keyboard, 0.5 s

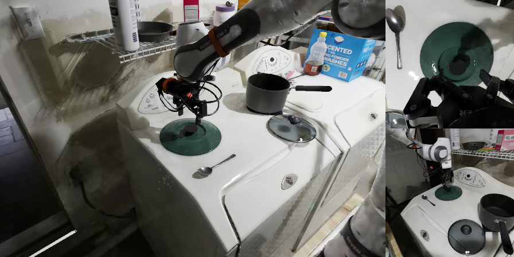R -9 491 746, 0 100 1, -73 -1 68, 88. Camera 567, 0 58 81, 100 -1 0

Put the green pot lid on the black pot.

> d3 f41 x13
